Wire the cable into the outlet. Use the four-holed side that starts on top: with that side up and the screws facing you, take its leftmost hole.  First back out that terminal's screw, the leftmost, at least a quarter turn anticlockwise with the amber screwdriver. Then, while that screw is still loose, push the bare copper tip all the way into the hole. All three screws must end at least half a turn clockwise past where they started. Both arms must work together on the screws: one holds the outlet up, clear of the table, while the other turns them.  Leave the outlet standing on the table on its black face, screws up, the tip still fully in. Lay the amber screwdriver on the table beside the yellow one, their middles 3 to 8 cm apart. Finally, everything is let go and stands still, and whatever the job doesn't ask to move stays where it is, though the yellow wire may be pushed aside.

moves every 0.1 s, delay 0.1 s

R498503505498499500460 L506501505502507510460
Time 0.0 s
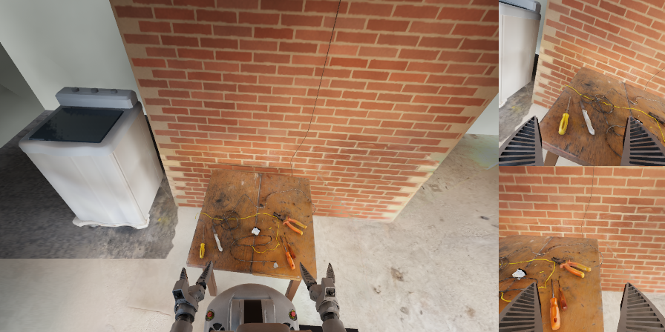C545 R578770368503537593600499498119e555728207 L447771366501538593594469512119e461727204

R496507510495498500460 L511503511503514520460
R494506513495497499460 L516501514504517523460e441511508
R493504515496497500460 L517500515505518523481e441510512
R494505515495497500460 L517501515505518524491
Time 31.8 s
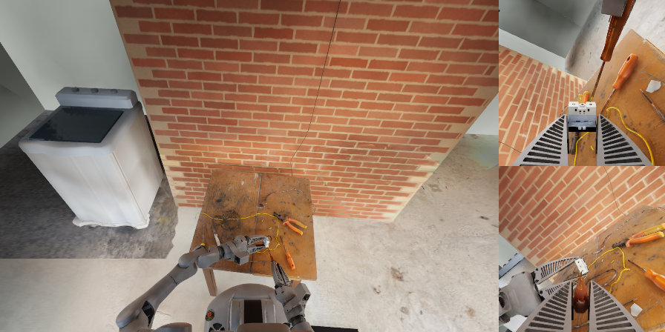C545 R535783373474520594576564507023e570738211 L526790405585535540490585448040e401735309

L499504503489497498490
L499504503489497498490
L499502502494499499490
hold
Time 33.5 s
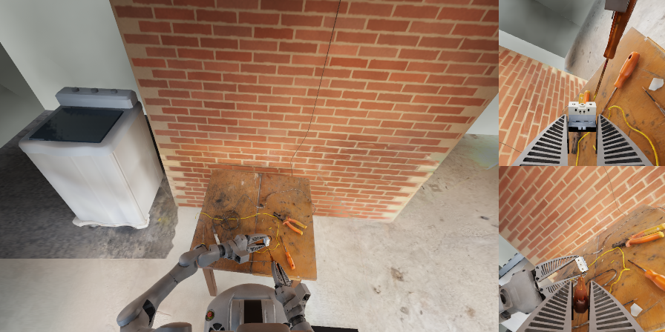C545 R535783373474520594576564507023e570738211 L526789406585534541487587453040e401735310

L500500498511503502490
L501499498511503502490
L501499497511503503490
L500500497506502502490
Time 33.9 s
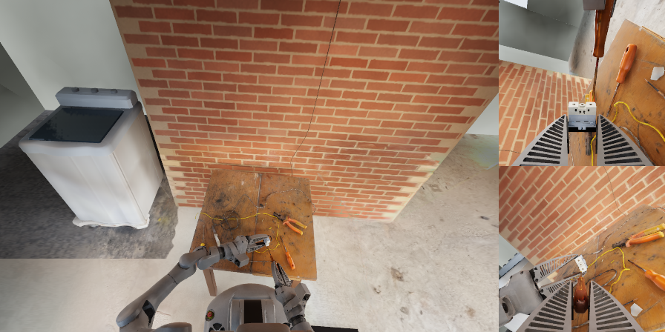C545 R535783373474520594576564507023e570738211 L527788406585530543482593469040e401735310

L500501497
hold
hold
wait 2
R500500500500500501490e501500500
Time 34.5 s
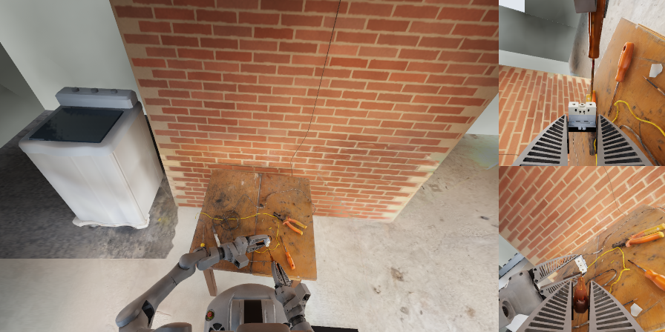C545 R535783373474520594576564507023e570738211 L527788406585530543481594472040e400735310

R500500500499501505490e501500500
R500500500497502510490e500500500
R500500501496503515490e500500500
R500501500495504518490e500500500
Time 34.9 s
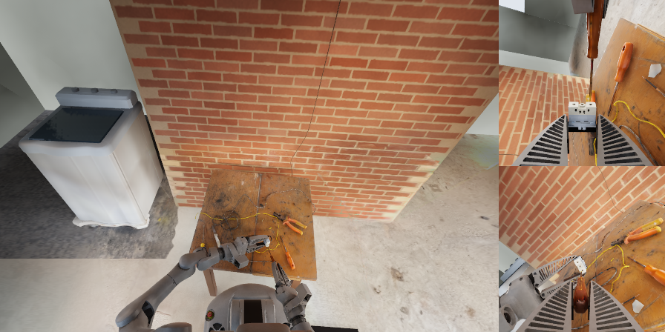C545 R536783373474520594570572504023e570738211 L527788406585530543481594472040e400735309

R500501500494504520490e500500500
R500501500494505523490e499500500
R500501500494505524490e499500500
R500501500493505524490e499500500
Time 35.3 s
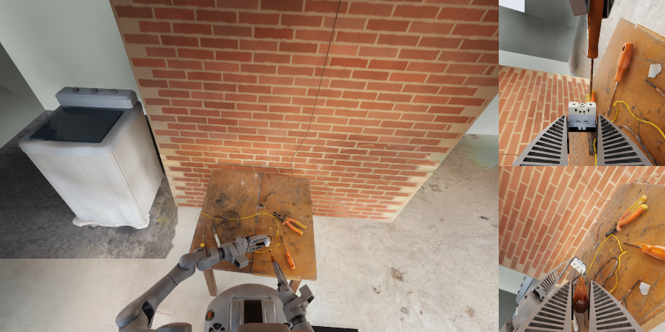C545 R536783373474521594544589492023e570738211 L527788405585530543481594472040e400735309

R500501500493505524490e499500500
R499500500494505523490e499500500
R499500500495505522490e500500500
R499500500495504519490e500500500
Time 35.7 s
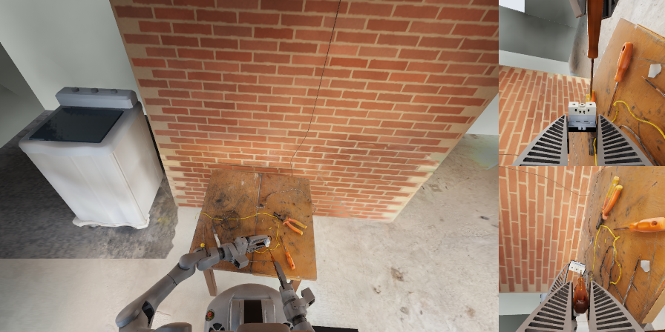C545 R537784373474521594511598481023e570738211 L527788405585530543481594472040e400735309

R498500500496503516490e499500500
R498499500497502512490e499500500
R498499500498501507490e500500500
R498499500499501503490e500500500
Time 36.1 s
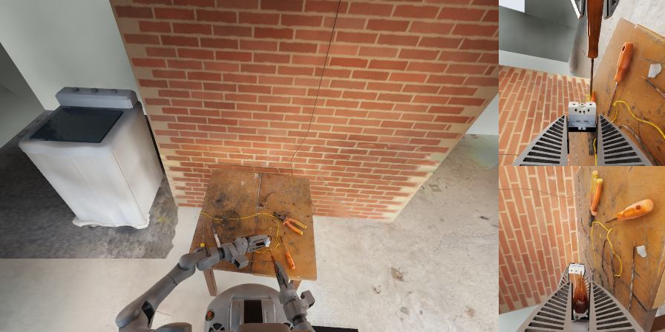C545 R537784373474521594491597475023e570738211 L527788405585530543481594472040e400735309

R498499500
R498499500
R498499500
R498499500
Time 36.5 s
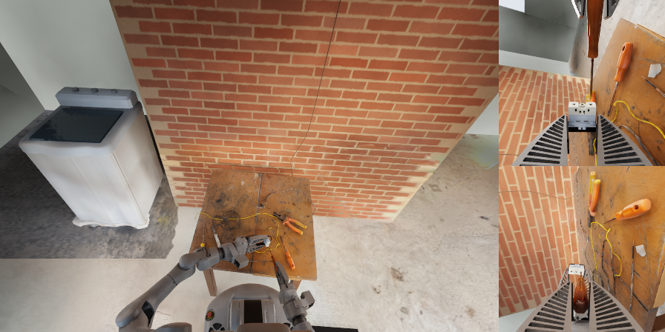C545 R537784373475522594490596475023e570738211 L527788405585530543481594472040e400735309

R498499500
R498499500
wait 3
L501499498
L502499496
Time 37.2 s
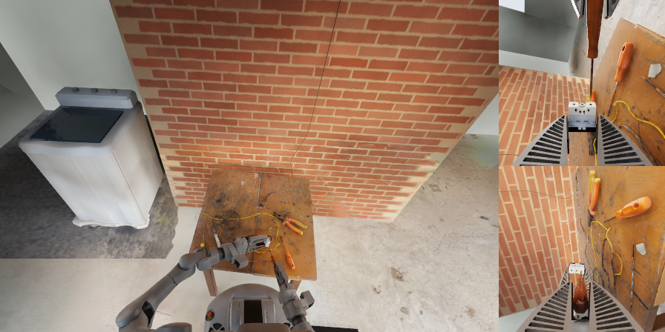C545 R536784373475522594489596475023e570738211 L527788405586530542481594472040e400735309

L501500498
L499500501
L500499501
L500499500
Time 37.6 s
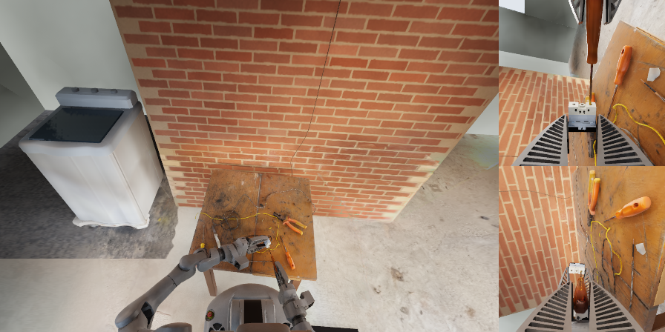C545 R536784373475522594489596475023e570738211 L527788404586530542481594472040e400735309

hold
hold
hold
L500499501
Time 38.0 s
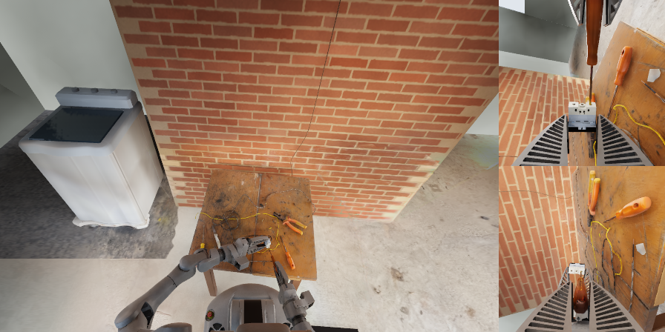C545 R536784373475522594489596475023e570738211 L527788404586530542481594472040e400735309

hold
L499500501
L499500500
hold
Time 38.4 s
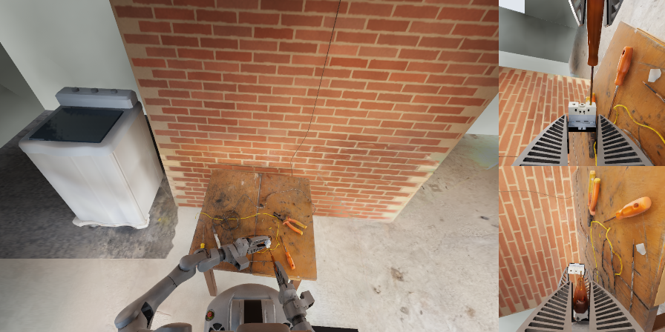C545 R536784373475522594489596475023e570738211 L527788404586530542481594472040e400735309

hold
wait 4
R500500500501499499490e501500500
R500500500502498495490e501500500
R500500500503498490490e501500500
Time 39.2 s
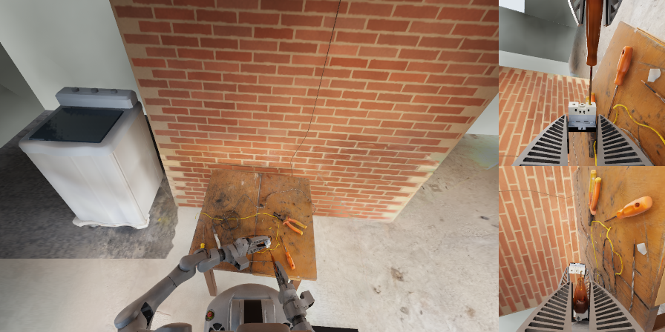C545 R536784373474521594490596476023e570738211 L527788404585530543481594472040e400735308

R500499500504497485490e501500500
R501499500505496481490e500500500
R501499500505495479490e500500500
R500500500506495477490e500500500
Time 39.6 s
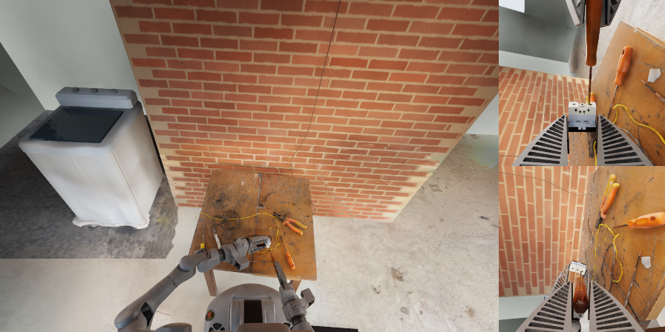C545 R536783373474521594514597482023e570738211 L527788404585530543481594472040e400735308

R500500500507494475490e499500500
R500500499507494474490e499500500
R501501499506495475490e499499500
R501501499506495476490e499499500
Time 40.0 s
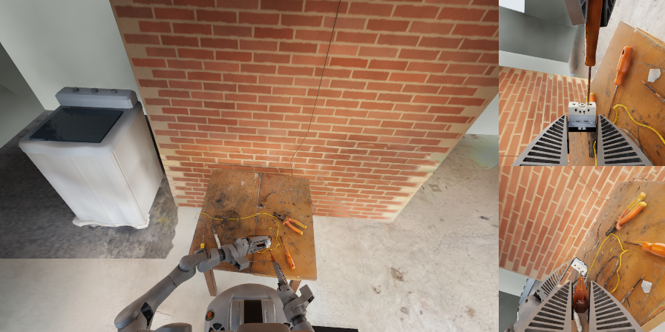C545 R536783373474520594549587495023e570738211 L527788404585530543481594472040e400735308

R501501499505495478490e499499500
R501501499505496480490e500499500
R501502499504497483490e500500500
R501502499503498488490e500500500
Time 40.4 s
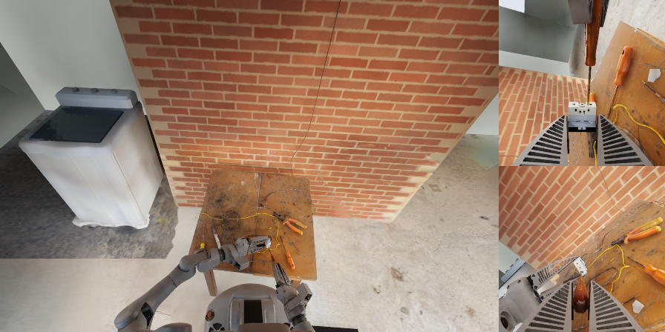C545 R536783373474520594573568505023e570738211 L527788404585530543481594472040e400735308

R501502499501499493490e500500500
R501501500500499497490e500500500
hold
R501502499
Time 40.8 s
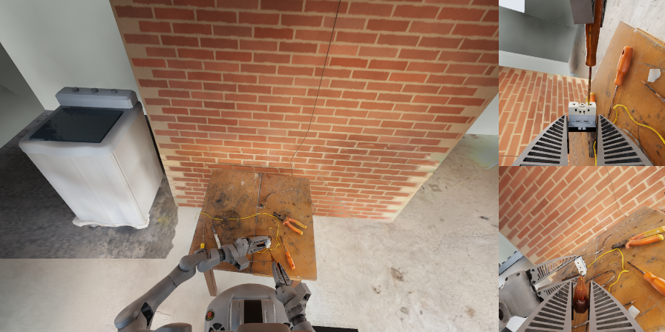C545 R536783373474521594578562508023e570738211 L527788404585530543481594472040e400735308

R501502499
R501502499
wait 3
L500501502
L499501503
L499500504
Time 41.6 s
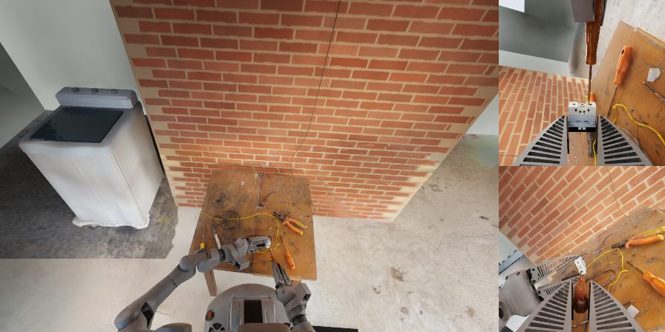C545 R536783373474521594578561508023e570738211 L527788404585530543481594472040e400735308

L500499503
L501500502496500498490
L500501501491498497490
L500503500489498498490
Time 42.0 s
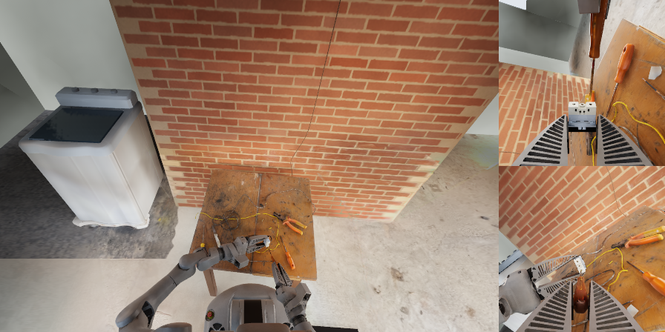C545 R536783373474521594578561508023e570738211 L527789405585530542483593467040e400735309

L499502502489497498490
L498501504490497498490
L498502503490497498490
L498502504489497498490
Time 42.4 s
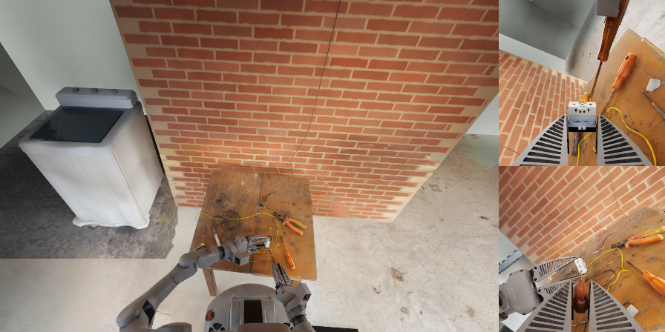C545 R536783373474521594578561508023e570738211 L526790405585534540488587452040e401735310

L498502504489497498490
L498501504490497498490
L498502504490497498490
L498501504494498499490
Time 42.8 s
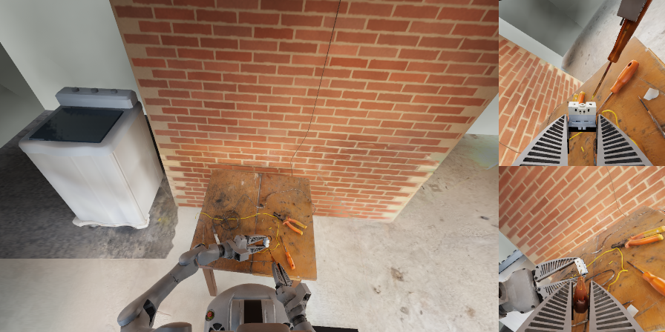C545 R536783373474521594578561508023e570738211 L526791405585537538493578438040e401735310

L499500503
L500499502
L500499502
hold
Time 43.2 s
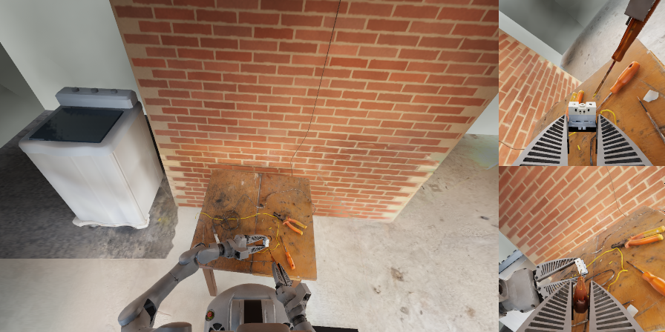C545 R536783373474521594579561508023e570738211 L526792406585538537494576435040e401735311

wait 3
L500499500505501501490
L501497500510502502490
L502496497511503502490
L503497495511504502490
L503498494511504502490
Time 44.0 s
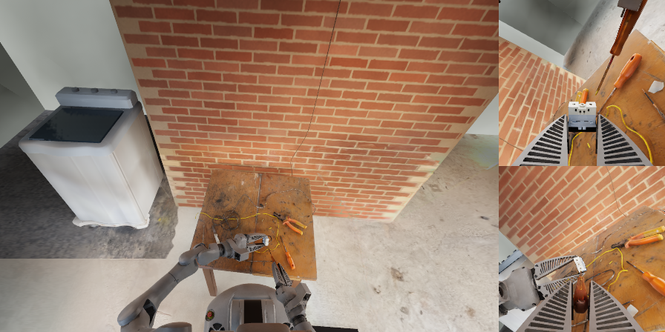C545 R536783373474521594579561508023e570738211 L525790407584536540490584446040e401735310

L503498495511504502490
L503498495511504502490
L503498495511504502490
L502499495511504502490
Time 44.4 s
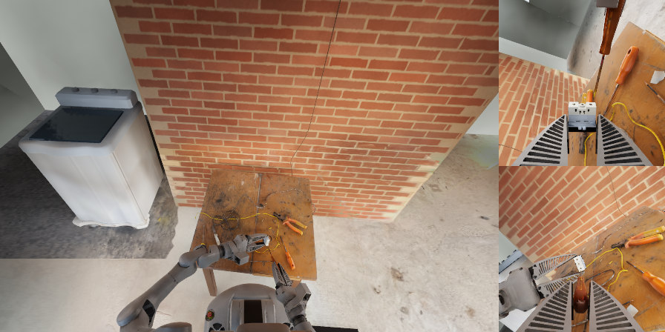C545 R536783373474521594579561508023e570738211 L526789407585532542485591461040e401735310

L502499495511504502490
L502500495506503501490
L502501495
L501501496
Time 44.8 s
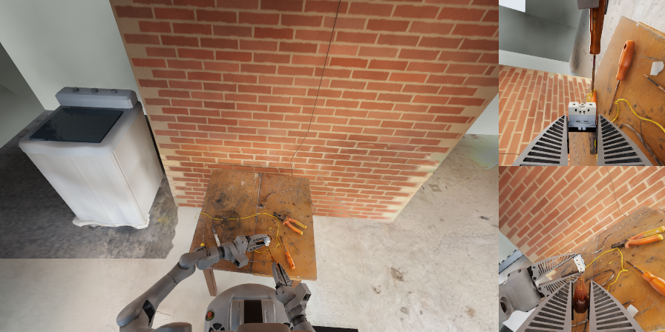C545 R536783373474521594579561508023e570738211 L526788407585529543481594472040e401735310

L501501496
L501501496
L501501497
L501501498
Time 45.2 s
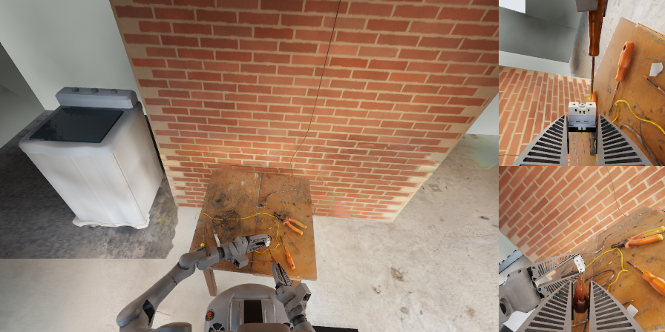C545 R536783373474521594579561508023e570738211 L527788406586529542481594473040e401735310

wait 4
R500500500500501501490e499500500
R500500500499502506490e499500500
R499500500497503512490e499500500
R499500500495504518490e500500500
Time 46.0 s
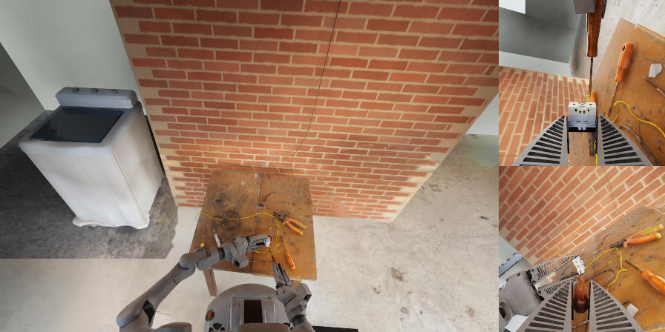C545 R537783373475521594575566506023e570738211 L527788406586529542481594473040e401735310

R498500500494504522490e500500500
R497500500494504523490e500500500
R498500500494505523490e500500500
R499499500494505523490e500500500
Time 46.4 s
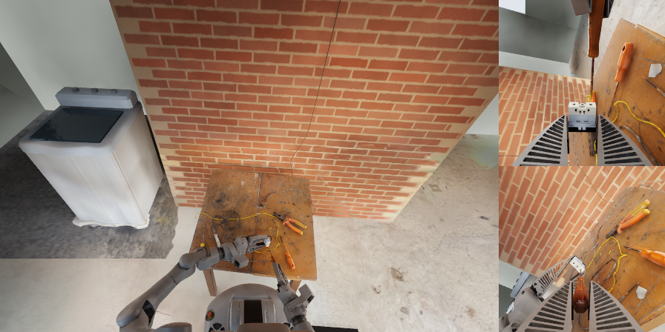C545 R536784373474522594551586494023e570738211 L527788406586529542481594473040e401735310

R499499500495505522490e501500500
R499500500495504519490e501500500
R498500500496503515490e500500500
R498500500498501509490e500500500
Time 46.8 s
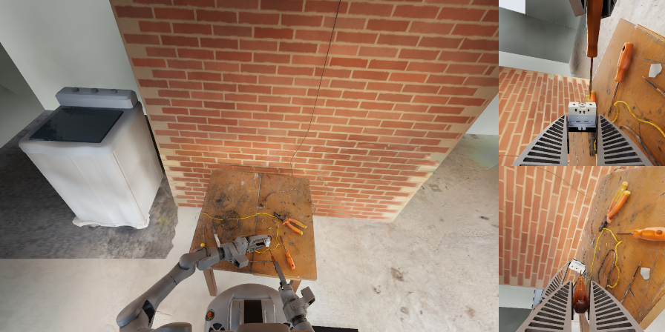C545 R537784373474522594524596484023e570738211 L527788406586529542481594473040e401735310

R498499500499500504490e500500500
hold
hold
hold
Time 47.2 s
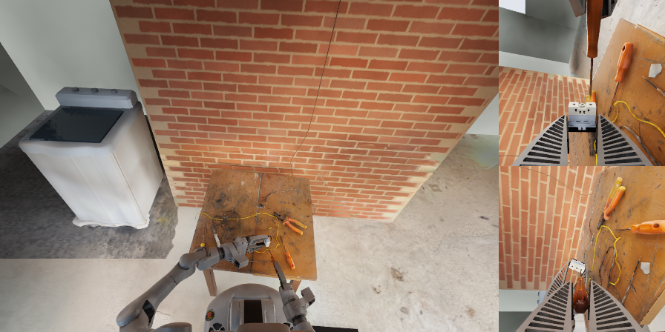C545 R536784373474522594519597483023e570738211 L527788406586529542481594473040e401735310

hold
hold
hold
hold
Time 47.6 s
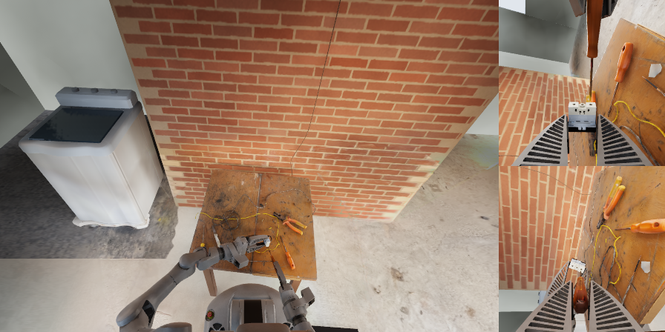C545 R536784373474522594518597483023e570738211 L527788406586529542481594473040e401735310

L500499498
L500498496
L499499497
L498499501
L499499501
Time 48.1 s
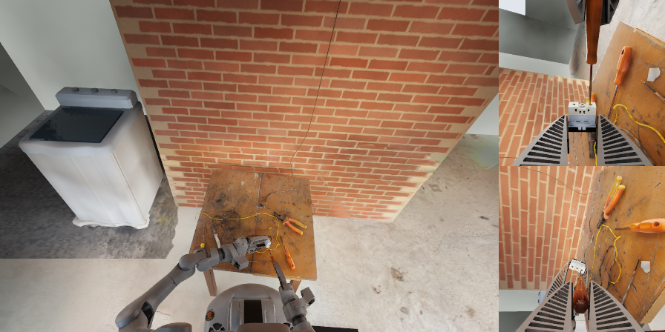C545 R536784373474522594518597483023e570738211 L527788404586529542481594473040e400735309

L499499500
hold
hold
hold
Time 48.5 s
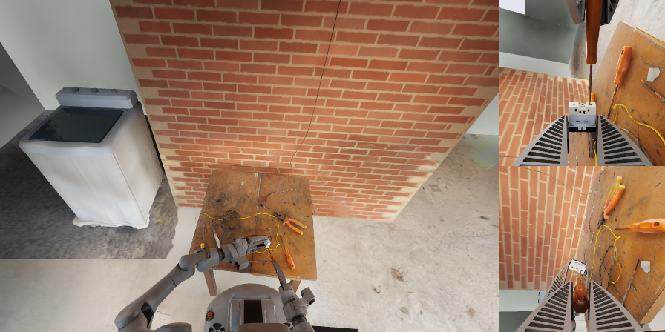C545 R536784373474522594518597483023e570738211 L527788404586529542481594473040e400735309

L500499500
hold
hold
L500499499
hold
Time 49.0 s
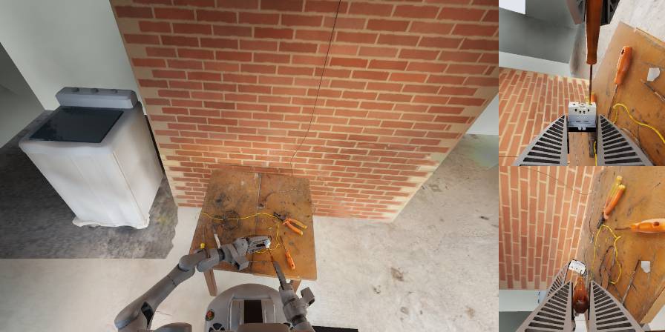C545 R536784373474522594518597483023e570738211 L527788404586529542481594473040e400735309

hold
hold
hold
hold
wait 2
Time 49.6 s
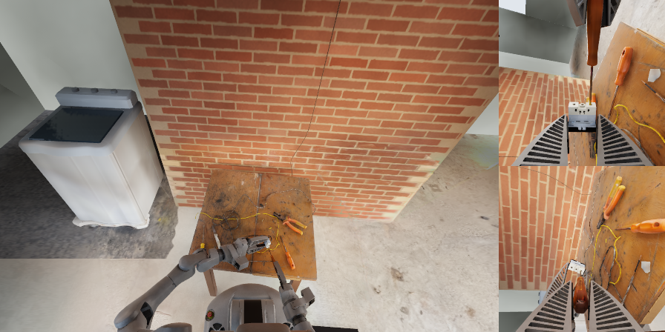C545 R536784373474522594518597483023e570738211 L527788403586529542481594473040e400735308

hold
R500501500501500499490e499500500
R500501500502499495490e499500500
R500500500503498490490e500500500
R500499500504497486490e500500500
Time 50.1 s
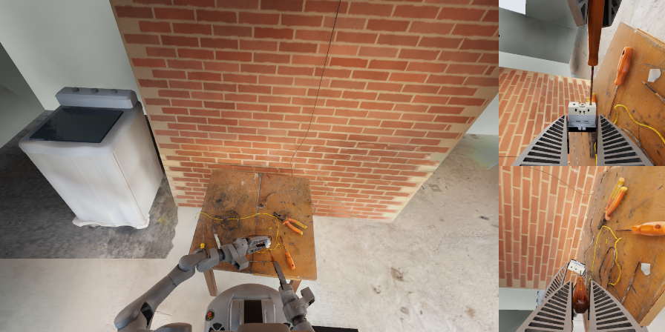C545 R536784373474521594523596485023e570738211 L527788403586529542481594473040e400735308

R500499500505496482490e500500500
R499499500505496480490e500500500
R499499500506495478490e500500500
R499499500506495477490e501500500
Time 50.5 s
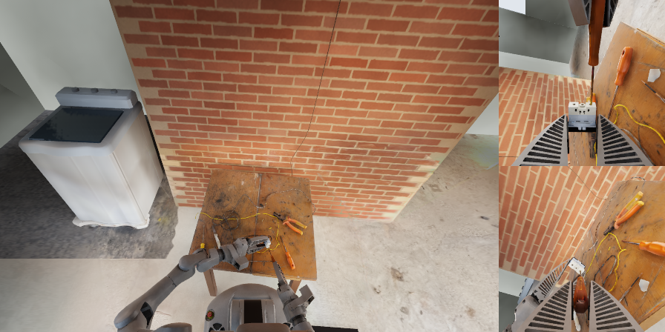C545 R536784373474521594549587493023e570738211 L527788403586529542481594473040e400735308

R499499500506495477490e501500500
R499499500506495478490e501500500
R499498500506495480490e500500500
R499498500506496482490e500500500
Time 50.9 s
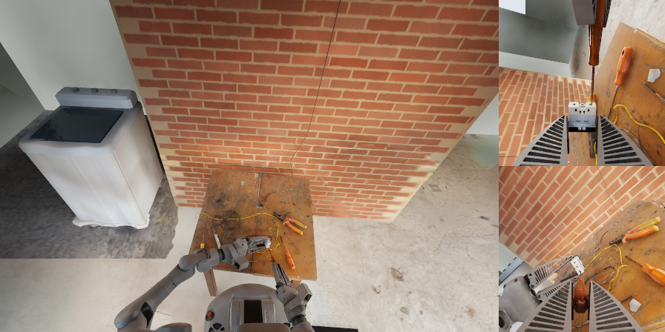C545 R536784373474522594574567505023e570738211 L527788403586529542481594473040e400735308

R498498500505496484490e500500500
R498499500503497488490e500500500
R498499500502498493490e500500500
Re500500500
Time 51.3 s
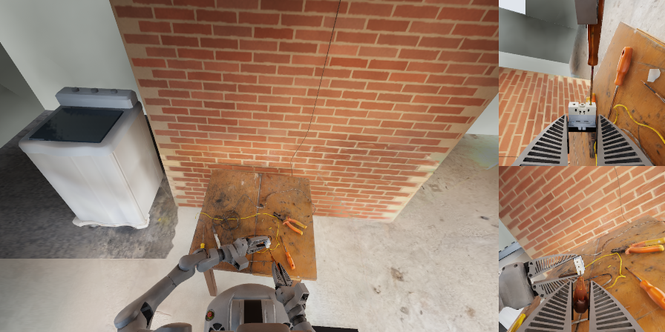C545 R536783373474521594586550512023e570738211 L527788403586529542481594473040e400735308

hold
hold
hold
hold
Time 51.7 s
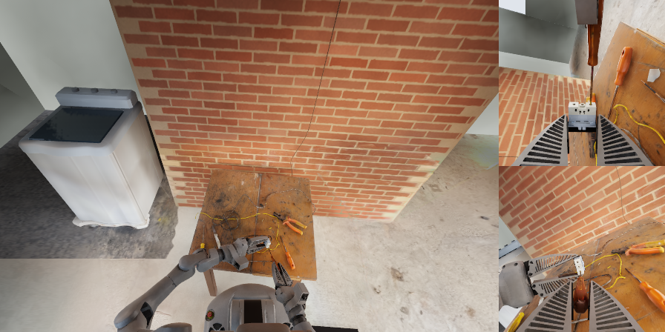C545 R536783373474521594586549513023e570738211 L527788403586529542481594473040e400735308

Re500500500
R499500500501499495490e500500500
R499500500503498490490e500500500
R499500499504497487490e500500500
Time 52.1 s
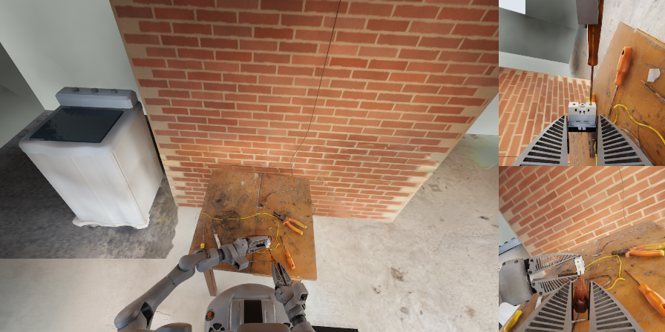C545 R536783373474521594589543514023e570738211 L527788403586529542481594473040e400735308

R499499499504496483490e500500500
R499499500505495480490e500500500
R500500499505495479490e500500500
R501501499506495478490e500500500
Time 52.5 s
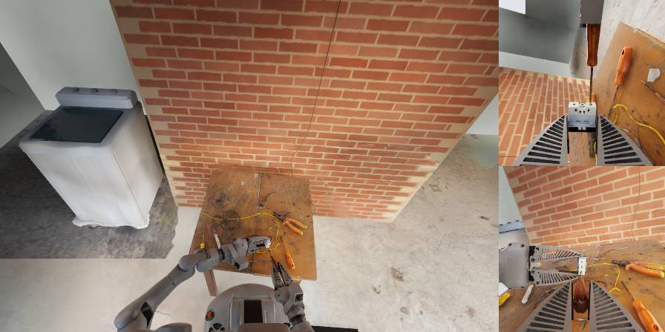C545 R535783373474520594596517523023e570738211 L527788403586529542481594473040e400735308

R501501499506495478490e500500500
R501501499506496478490e500500500
R501501500505496480490e500499500
R501500500504497482490e500499500
